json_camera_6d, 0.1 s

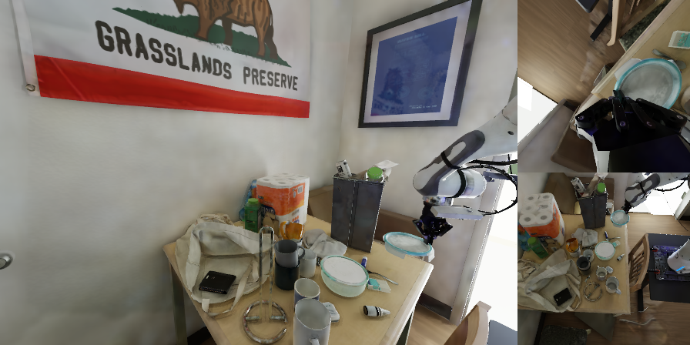R 692 280 786, 0 98 22, -98 -4 18, 8. Camera 563, 2 -98 -20
{"arm": {"position": [0.692, 0.280, 0.786], "rotation": [-0.179, 0.216, -0.960, -0.984, -0.038, 0.175], "gripper": 0.008}}

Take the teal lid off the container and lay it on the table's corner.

{"arm": {"position": [0.717, 0.294, 0.831], "rotation": [-0.162, 0.199, -0.966, -0.987, -0.050, 0.155], "gripper": 0.000}}
